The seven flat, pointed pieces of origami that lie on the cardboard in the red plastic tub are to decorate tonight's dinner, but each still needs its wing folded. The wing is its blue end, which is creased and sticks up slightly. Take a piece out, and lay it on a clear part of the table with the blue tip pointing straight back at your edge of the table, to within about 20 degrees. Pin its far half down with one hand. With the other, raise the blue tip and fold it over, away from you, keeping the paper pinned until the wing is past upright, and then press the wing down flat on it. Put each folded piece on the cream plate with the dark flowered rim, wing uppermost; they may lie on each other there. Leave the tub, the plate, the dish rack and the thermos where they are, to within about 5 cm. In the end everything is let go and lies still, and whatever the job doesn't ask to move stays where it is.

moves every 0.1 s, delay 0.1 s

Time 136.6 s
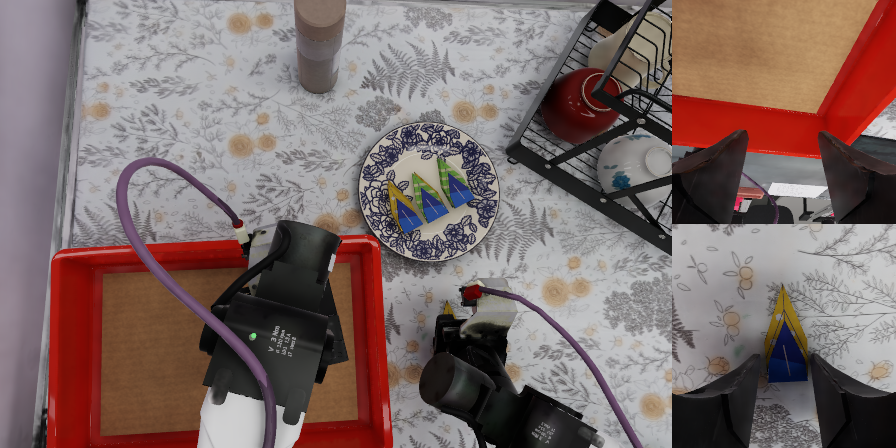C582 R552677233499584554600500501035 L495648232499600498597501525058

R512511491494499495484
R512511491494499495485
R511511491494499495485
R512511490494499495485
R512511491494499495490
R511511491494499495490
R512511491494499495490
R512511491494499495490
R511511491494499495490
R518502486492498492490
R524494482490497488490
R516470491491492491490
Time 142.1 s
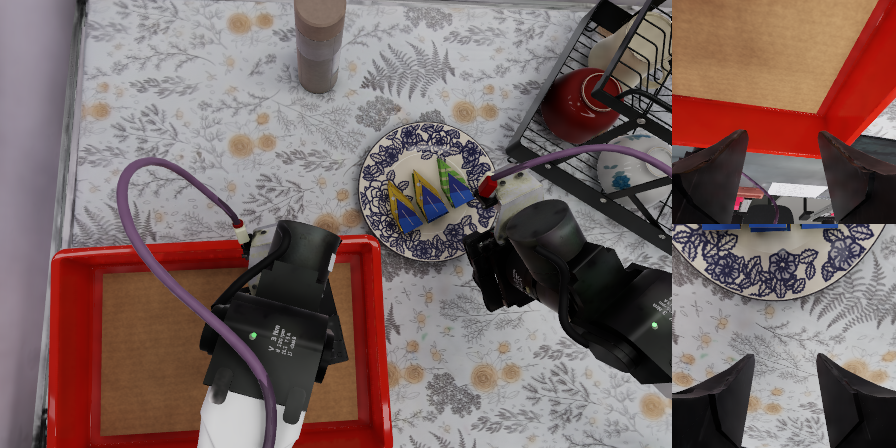C582 R564654251484591537590498544054 L495648232499600498597501525059

R521479451508502506506
R514482465508502506500
R504485484507502505500
R499488495506502504500
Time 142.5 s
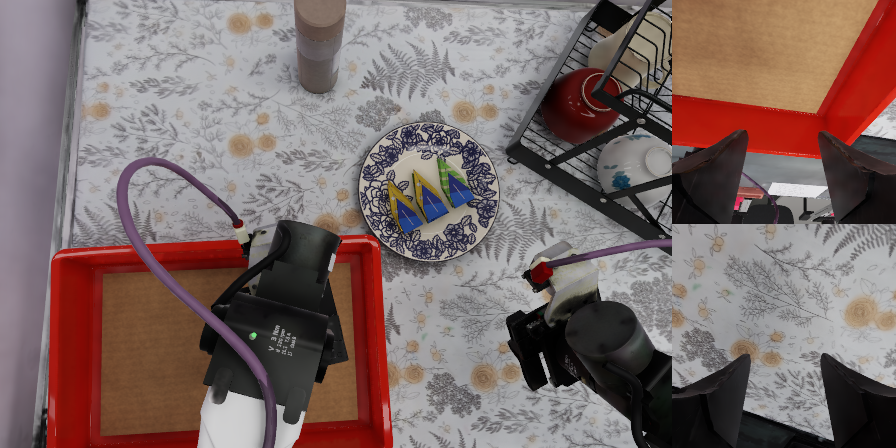C582 R571651235481590539589499545060 L495648232499600498597501525059

R496489503505502504500
R496490504505502504500
R496490504505502504500
R496490504505502504500
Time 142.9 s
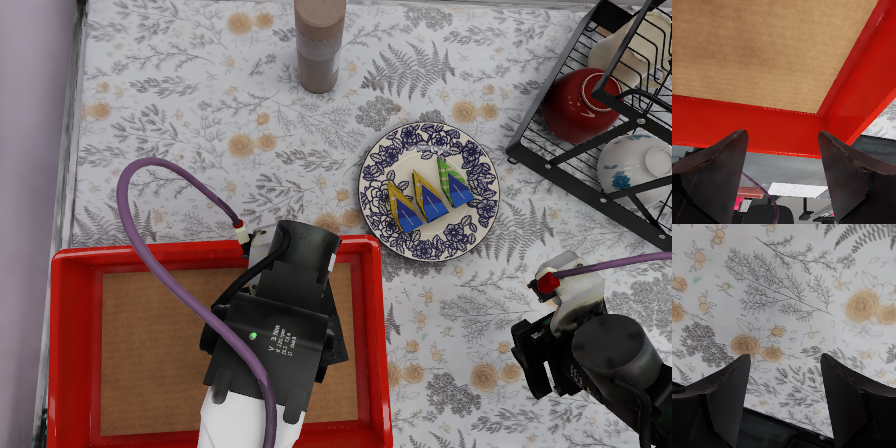C582 R571651235481590540589499545060 L495648232499600498597501525059

R496490503505502503500
R497492502503501502500
R498496501
hold
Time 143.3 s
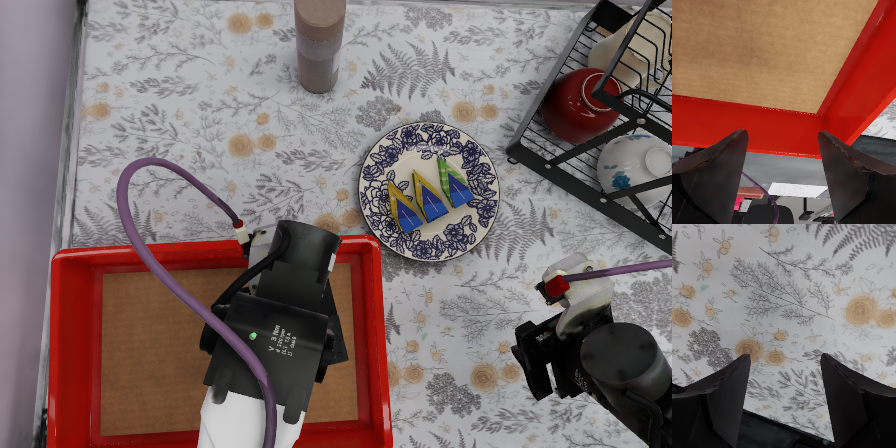C582 R570649235479588544590500544060 L495648232499600498597501525059

hold
hold
hold
hold
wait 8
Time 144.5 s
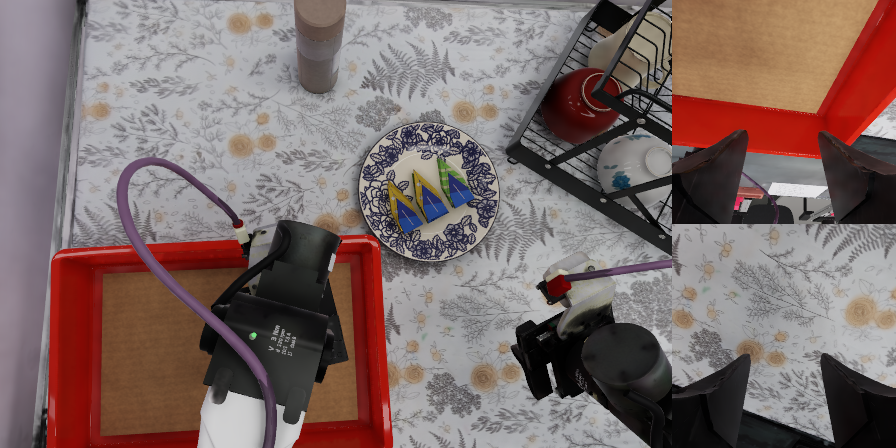C582 R570648236479587544590500544060 L495648232499600498597501525059

done
